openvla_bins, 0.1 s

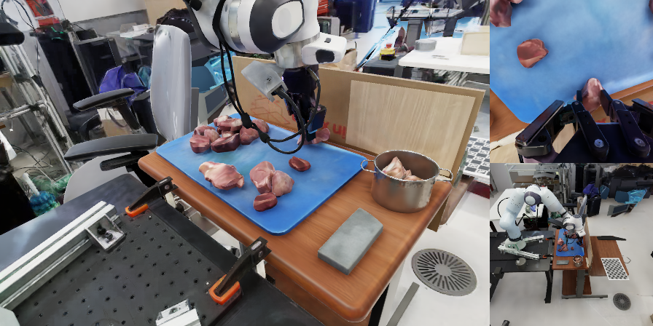R 141 -70 667, 21 76 61, -35 -52 78, 32. Camera 358, -11 -84 -54

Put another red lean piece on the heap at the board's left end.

112 117 128 123 126 132 0
